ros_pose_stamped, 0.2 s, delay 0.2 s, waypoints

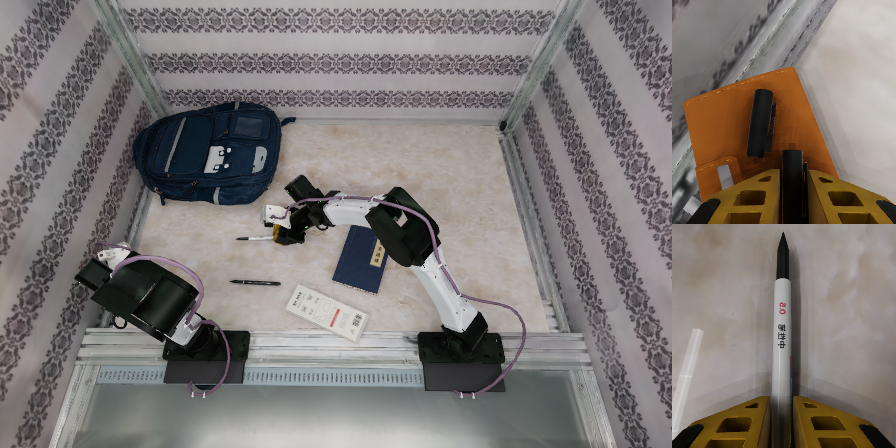R 301 163 14, -6 71 -70, 100 8 -1, 9. L 179 516 27, 59 33 -74, 50 -87 1, 10. Camera -193 -9 954, 49 1 -87, 1 -100 0
right_pose: {position: {x: 0.3011, y: 0.1629, z: 0.0138}, orientation: {x: -0.627, y: -0.678, z: -0.259, w: 0.284}}
right_gripper: {position: 0.0094}
left_pose: {position: {x: 0.1789, y: 0.5157, z: 0.0274}, orientation: {x: -0.901, y: -0.241, z: -0.350, w: 0.088}}
left_gripper: {position: 0.0104}

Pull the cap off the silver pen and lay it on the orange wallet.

right_pose: {position: {x: 0.3011, y: 0.1629, z: 0.0138}, orientation: {x: -0.627, y: -0.679, z: -0.258, w: 0.282}}
right_gripper: {position: 0.0000}
left_pose: {position: {x: 0.1799, y: 0.5186, z: 0.0298}, orientation: {x: -0.899, y: -0.240, z: -0.353, w: 0.097}}
left_gripper: {position: 0.0000}
